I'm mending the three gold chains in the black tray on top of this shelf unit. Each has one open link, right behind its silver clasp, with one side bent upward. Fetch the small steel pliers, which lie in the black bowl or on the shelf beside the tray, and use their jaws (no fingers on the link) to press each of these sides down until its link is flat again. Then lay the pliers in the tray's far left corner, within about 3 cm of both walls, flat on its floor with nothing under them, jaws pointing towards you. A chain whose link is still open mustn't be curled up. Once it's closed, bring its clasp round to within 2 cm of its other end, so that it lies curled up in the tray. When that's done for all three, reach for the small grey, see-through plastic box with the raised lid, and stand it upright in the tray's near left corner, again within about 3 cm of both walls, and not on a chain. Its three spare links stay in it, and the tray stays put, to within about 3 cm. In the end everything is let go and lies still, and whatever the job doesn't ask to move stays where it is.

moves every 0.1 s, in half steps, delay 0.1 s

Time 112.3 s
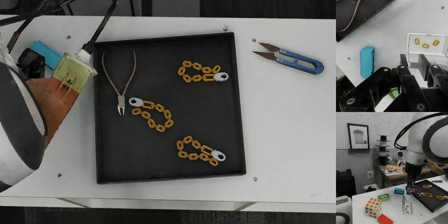C578 R447693296505600507449509414024e486564200

hold
hold
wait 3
R501522506
R503542512500502500500
R503558514
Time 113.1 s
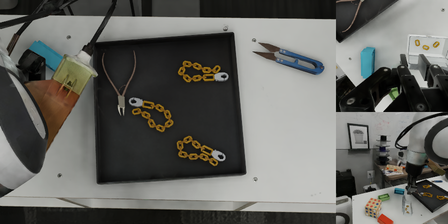C578 R448693295505600508450510414024e486564199

R501572515
R496558515
R494554516
R492546520
R492540520
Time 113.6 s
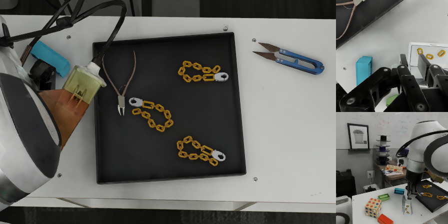C578 R449702295506600508449510414024e485568202

R492538520
R492536520
R493536517
R494530519
R492528515
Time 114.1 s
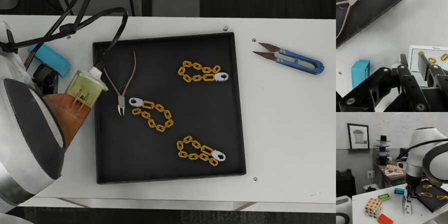C578 R449706295506600508449510414024e484570204

R493528512
R492528511
R494526510
R494522512
R494518512
